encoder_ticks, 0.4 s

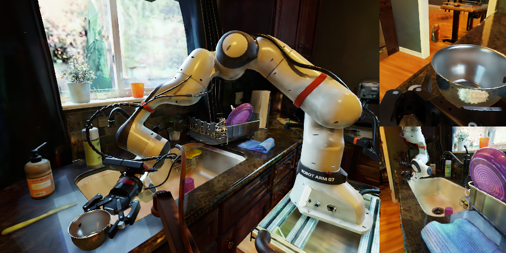R joints 23 51 24 -104 82 121 28, 310 610 26, -48 85 -21, 87 49 -2, 90. Camera -134 709 395, 70 -67 -25, -69 -73 0
2312,2625,2316,870,2983,3425,2369,90

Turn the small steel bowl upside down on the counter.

2321,2640,2325,884,2996,3436,2348,90
